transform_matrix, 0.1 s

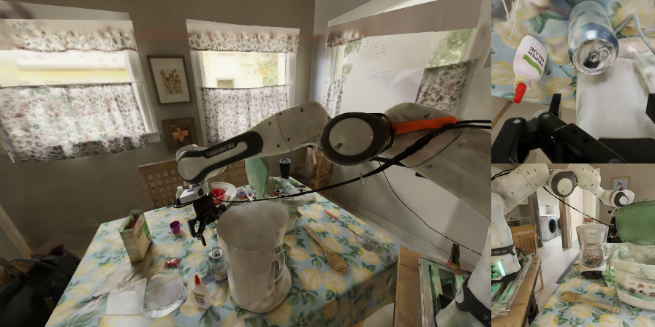R 647 214 189, -39 6 -92, -15 -99 0, 84. Camera 221 478 662, 64 -68 -36, -74 -67 -7
matrix: 0.909 -0.155 -0.386 0.647 -0.140 -0.988 0.065 0.214 -0.392 -0.005 -0.920 0.189; gripper: 0.084

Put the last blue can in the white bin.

matrix: 0.926 -0.139 -0.350 0.651 -0.133 -0.990 0.040 0.217 -0.352 0.009 -0.936 0.175
